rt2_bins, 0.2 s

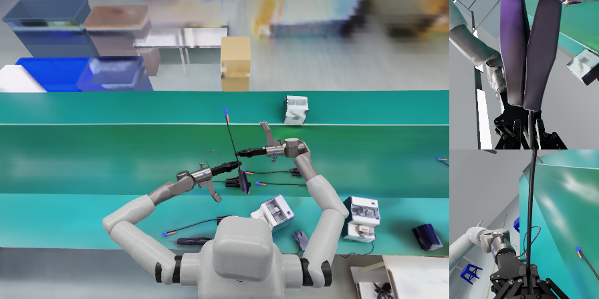R 503 9 339, -8 99 -10, 69 -2 -73, 6. L 470 1 311, 40 -92 -5, 62 31 -73, 22. Camera -103 25 1312, 54 4 -84, 2 -100 -3

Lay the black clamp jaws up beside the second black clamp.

0 133 120 122 122 121 129 255 123 139 129 127 128 128 164
